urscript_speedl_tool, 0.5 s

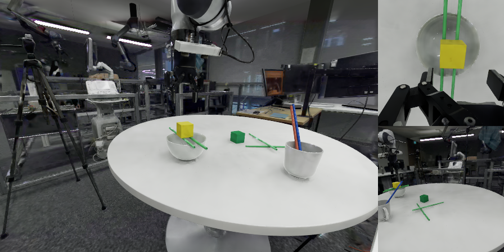R -16 54 531, 0 100 0, -91 0 -42, 74. Camera 271, 0 26 97, 100 -1 0

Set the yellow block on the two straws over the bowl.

speedl(in_tool([0.000, 0.000, 0.000, 0.00, 0.00, 0.00]), a=5)
rq_move(40)
